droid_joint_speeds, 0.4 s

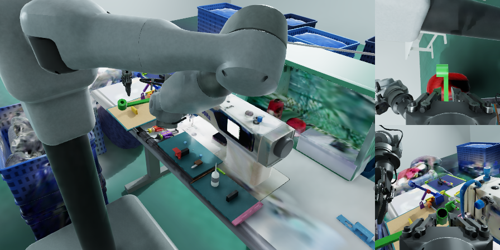R joints 34 29 -117 128 72 21 14, 360 7 211, 45 80 -39, 83 -54 -15, 23. L joints -40 -28 110 -105 66 -46 -42, 256 92 217, -38 -83 -40, 10 39 -92, 21. Camera -124 -763 711, 50 65 -58, 80 -61 0

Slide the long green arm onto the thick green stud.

[-0.01, 0.01, 0.01, 0.00, 0.00, 0.00, 0.03, 1.00, -0.08, -0.21, 0.18, 0.11, 0.04, 0.04, -0.24, 0.76]
